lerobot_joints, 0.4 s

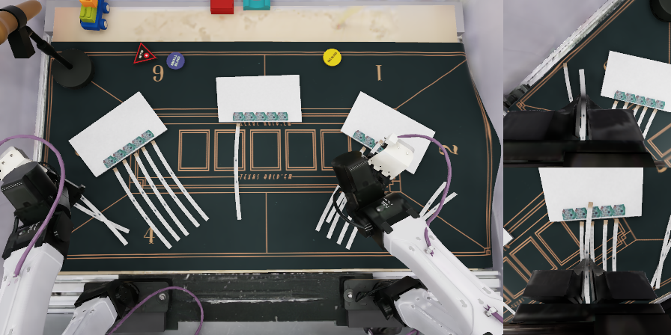R joints 26 83 41 -26 34 56, 282 -245 53, 53 -37 -77, -60 -80 -2, 8. L joints 20 72 32 -11 -19 -22, 259 443 67, 44 49 -76, 75 -66 1, 9. Camera 209 17 813, 12 -1 -99, -1 -100 1
{"right_j1.pos": 25.7, "right_j2.pos": 82.9, "right_j3.pos": 41.0, "right_j4.pos": -25.9, "right_j5.pos": 34.0, "right_j6.pos": 56.4, "right_grip.pos": 9, "left_j1.pos": 20.3, "left_j2.pos": 72.0, "left_j3.pos": 31.8, "left_j4.pos": -11.0, "left_j5.pos": -18.6, "left_j6.pos": -22.5, "left_grip.pos": 9}

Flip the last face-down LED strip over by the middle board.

{"right_j1.pos": 34.6, "right_j2.pos": 87.8, "right_j3.pos": 43.1, "right_j4.pos": -25.8, "right_j5.pos": 38.3, "right_j6.pos": 62.7, "right_grip.pos": 1, "left_j1.pos": 20.3, "left_j2.pos": 72.0, "left_j3.pos": 31.8, "left_j4.pos": -11.0, "left_j5.pos": -18.4, "left_j6.pos": -22.5, "left_grip.pos": 2}
